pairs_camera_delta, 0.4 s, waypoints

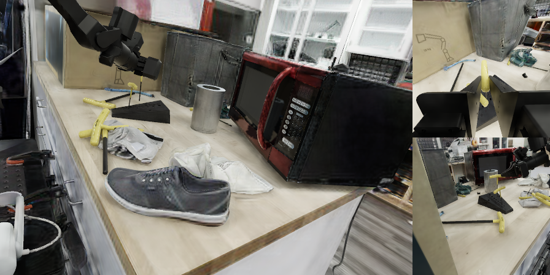R -227 -230 833, 9 0 100, 95 31 -8, 10. Camera 301, 18 -92 -36

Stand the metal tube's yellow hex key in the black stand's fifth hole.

position x=-3 y=+8 z=+2 rotation rx=+0.0 ry=+0.0 rz=+0.1 grip=-7
